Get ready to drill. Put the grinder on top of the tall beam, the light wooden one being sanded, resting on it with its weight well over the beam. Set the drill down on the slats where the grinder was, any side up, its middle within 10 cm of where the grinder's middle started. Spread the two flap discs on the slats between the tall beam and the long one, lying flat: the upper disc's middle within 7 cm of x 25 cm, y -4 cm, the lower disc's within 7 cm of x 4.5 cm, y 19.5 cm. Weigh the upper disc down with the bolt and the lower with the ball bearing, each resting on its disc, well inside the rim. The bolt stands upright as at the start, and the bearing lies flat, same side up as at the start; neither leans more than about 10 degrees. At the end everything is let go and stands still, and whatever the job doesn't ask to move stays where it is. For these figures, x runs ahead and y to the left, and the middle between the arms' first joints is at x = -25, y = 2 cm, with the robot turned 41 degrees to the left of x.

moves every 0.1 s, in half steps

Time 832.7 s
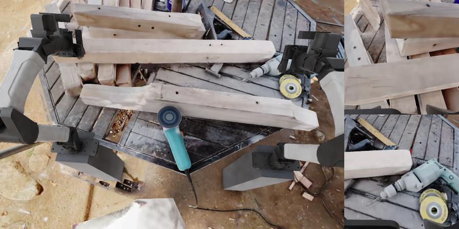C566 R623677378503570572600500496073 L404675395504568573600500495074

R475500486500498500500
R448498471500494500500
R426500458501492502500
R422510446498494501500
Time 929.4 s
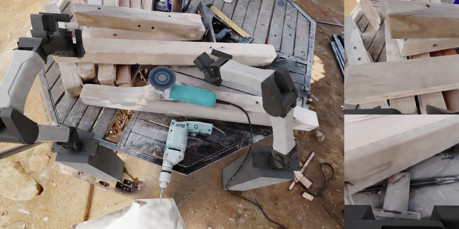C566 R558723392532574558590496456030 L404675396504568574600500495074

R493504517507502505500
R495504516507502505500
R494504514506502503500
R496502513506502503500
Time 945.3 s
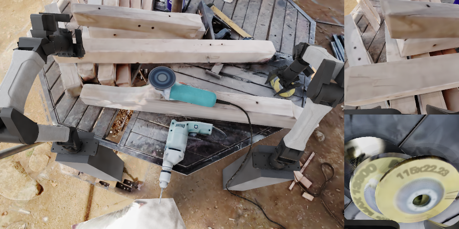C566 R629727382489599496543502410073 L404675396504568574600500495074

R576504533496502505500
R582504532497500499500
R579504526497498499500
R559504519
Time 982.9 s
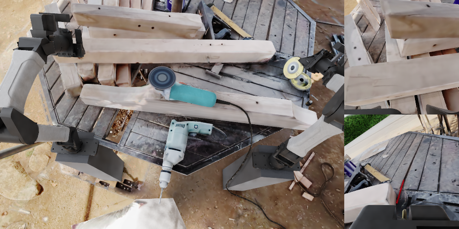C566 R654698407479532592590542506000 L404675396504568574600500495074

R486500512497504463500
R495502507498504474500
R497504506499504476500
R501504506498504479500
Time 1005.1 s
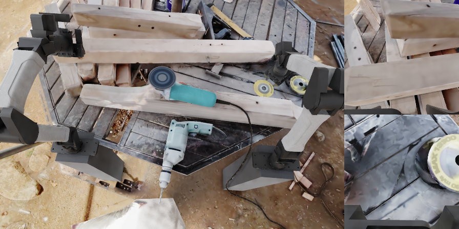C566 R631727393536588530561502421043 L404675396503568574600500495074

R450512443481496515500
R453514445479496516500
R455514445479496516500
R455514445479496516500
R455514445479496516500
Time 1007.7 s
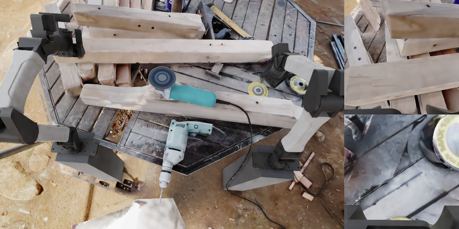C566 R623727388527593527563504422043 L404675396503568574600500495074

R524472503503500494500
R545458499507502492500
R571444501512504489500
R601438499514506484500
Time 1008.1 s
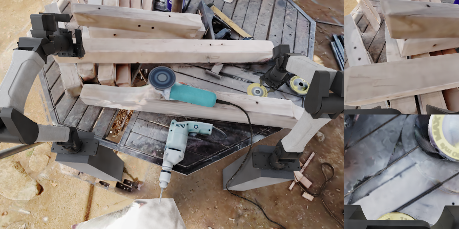C566 R623726381522596520563502422043 L404675396503568574600500495074

R624434505517508480500
R619432524522506477500
R611432530525504475500
R603436532525500474500
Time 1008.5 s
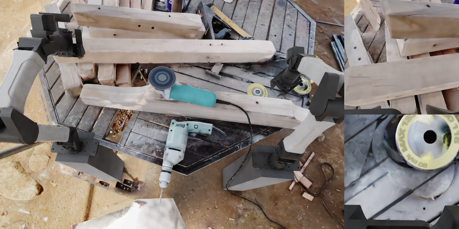C566 R632724376522596515560499420043 L404675396503568574600500495074

R603436532525502474500
R601438533525502474500
R587440538526502473500
R582442540526502473500
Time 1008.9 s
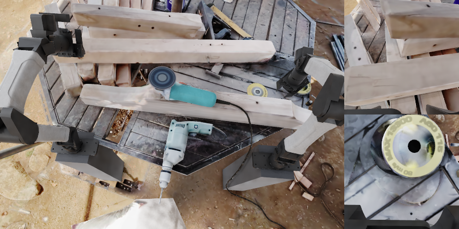C566 R639723373522597514560498420043 L404675396503568574600500495074

R579442542526502473500
R580442541526502473500
R582442540526504473500
R582442540525504471500
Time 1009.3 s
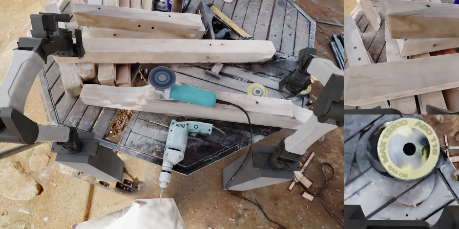C566 R641723372522597514560498420043 L404675396503568574600500495074

R582440540525504471500
R582442540525504471500
R580442544527504470500
R574442547528504472500
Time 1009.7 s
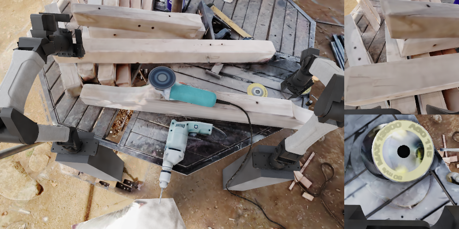C566 R643722371522597512559497420043 L404675396503568574600500495074

R571442549528504472500
R569442550528504472500
R569442550528504472500
R569444550528504472500
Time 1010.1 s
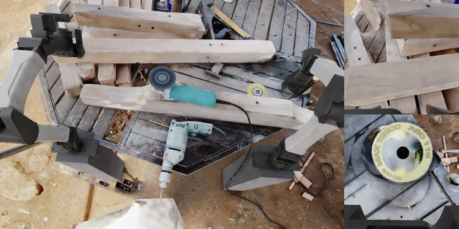C566 R644721371523596514560497420043 L404675396503568574600500495074

R564448548526504473500
R555458548523502475500
R541470548520502478500
R528484537515502485500
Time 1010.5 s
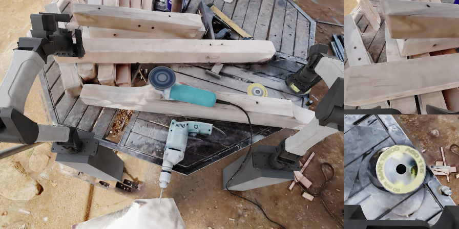C566 R650716375531593521559499419043 L404675396503568574600500495074

R517492525509502491500
R509496513504502495500
R504500507
hold
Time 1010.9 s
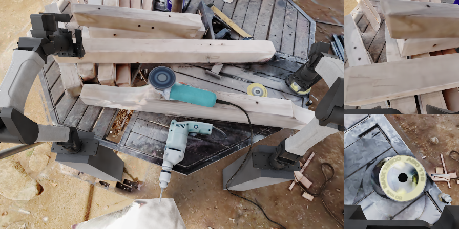C566 R652715377534591524558499419043 L404675396503568574600500495074

R496506497
R496506497
R495506496
R495506496
R496506497
R496506497
R496504497
R496504497
R500520500
R505534502
R505536502
R505544502
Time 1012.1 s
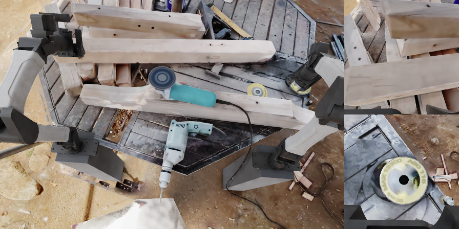C566 R652716379535591525558500419043 L404675396503568574600500495074

R504546498
R502548495
R503548492
R501544493
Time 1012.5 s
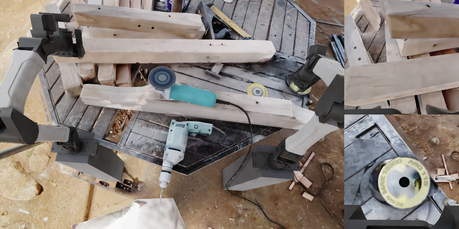C566 R653719379535590525558500418043 L404675396503568574600500495074

R500544491
R498542492
R497542490
R497536490
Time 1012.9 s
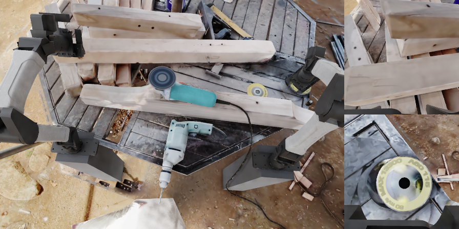C566 R653722380535590525558500418043 L404675396503568574600500495074

R497530490
R497526490
R496526488
R495526487
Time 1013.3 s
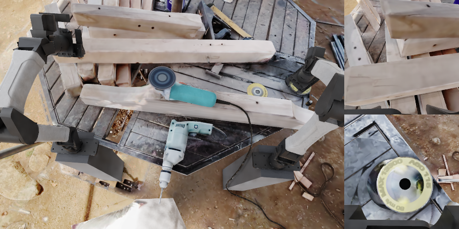C566 R654723380535590525558501418043 L404675396503568574600500495074

R495526487495498503500
R495522487495498503500
R498514492
hold
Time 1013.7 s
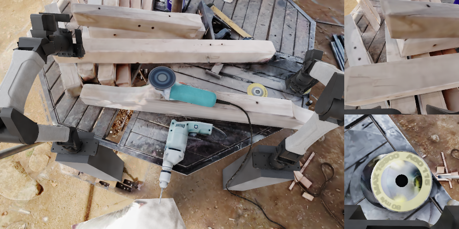C566 R653726378534591523558499418043 L404675396503568574600500495074

hold
R509498509
R518498513
R525498518
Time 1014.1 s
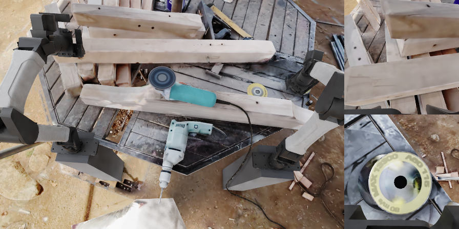C566 R654727378533592522558499419043 L404675396503568574600500495074

R530490527
R533488532
R534486534
R536486533
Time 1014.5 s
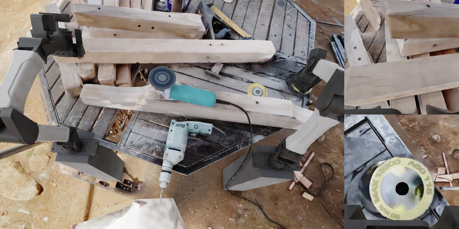C566 R658727381532592522558499419043 L404675396503568574600500495074

R537486532
R526486525
R523488522
R519488519
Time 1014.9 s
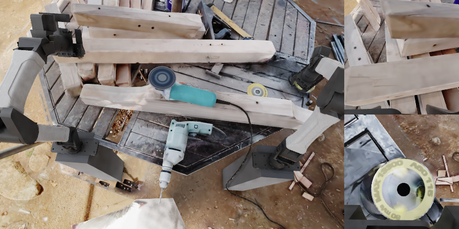C566 R662727383533591523558500419043 L404675396503568574600500495074

R522488520
R517488516
R515488512
R514490513
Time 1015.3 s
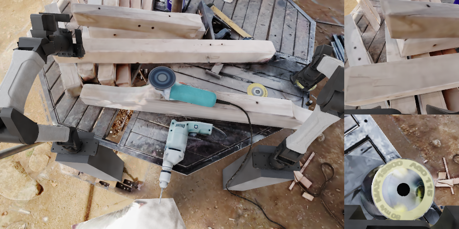C566 R664727386534591524558500419043 L404675396503568574600500495074

R516490514
R516490514
R511490508
R506490503
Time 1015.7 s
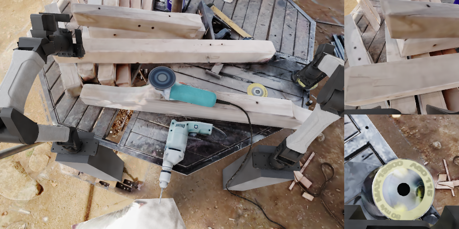C566 R666727388534591525558500419043 L404675396503568574600500495074

R502490499
R502490499
R502490499
R502490499
R502490499
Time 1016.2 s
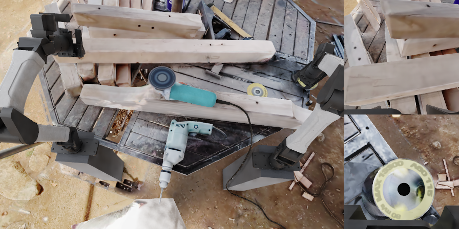C566 R666726388534591524558500419043 L404675396503568574600500495074

R501492497
R501496497
R498500496
hold
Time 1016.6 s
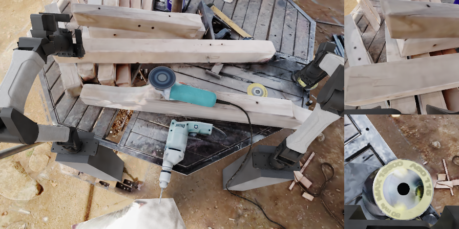C566 R667725388534591524558499419043 L404675396503568574600500495074

hold
hold
hold
R491478496500500500492
R483454489500500500492
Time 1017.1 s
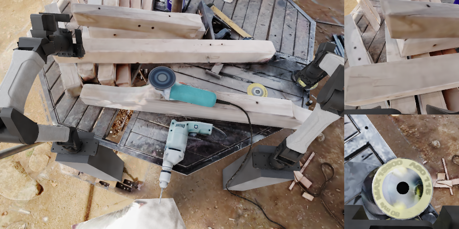C566 R666725387533592522558499419035 L404675396503568574600500495074

R491432491512504505500
R504410498527508508505
R523408509543514513500
R537418514552518518500
